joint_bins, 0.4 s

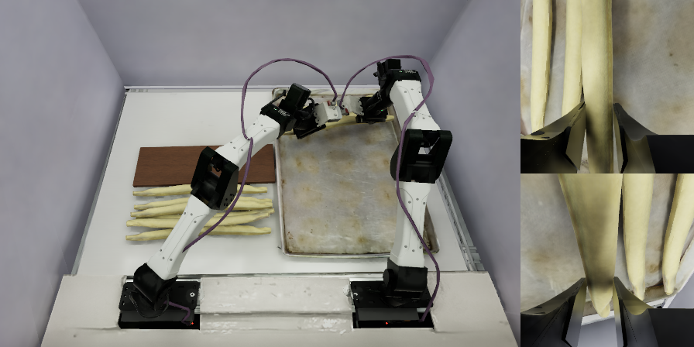R joints -5 147 141 -68 -12 -101, 566 -344 64, 27 18 -95, 95 11 29, 28. L joints -38 155 146 -30 18 38, 519 -135 74, 39 -69 -61, -92 -24 -32, 28. Camera -109 45 859, 50 -1 -87, -1 -100 1

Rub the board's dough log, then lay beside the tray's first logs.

128 128 127 128 128 128 65 127 127 128 128 127 127 63
